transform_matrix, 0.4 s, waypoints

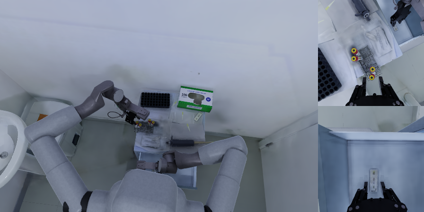R 190 -21 -84, 0 18 -98, 100 0 0, 31. L 414 123 116, -16 -34 -93, -91 42 0, 30. Camera 55 -23 1147, 41 3 -91, 11 -99 2
right matrix: -0.003 1.000 -0.002 0.190 0.983 0.003 0.183 -0.021 0.183 -0.002 -0.983 -0.084; gripper: 0.031
left matrix: -0.389 -0.908 -0.158 0.414 -0.843 0.420 -0.337 0.123 0.372 0.002 -0.928 0.116; gripper: 0.030

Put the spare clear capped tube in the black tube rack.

right matrix: -0.002 1.000 -0.002 0.195 0.983 0.003 0.182 -0.023 0.182 -0.002 -0.983 0.006
left matrix: -0.408 -0.882 -0.234 0.415 -0.874 0.452 -0.180 0.123 0.264 0.131 -0.956 0.087
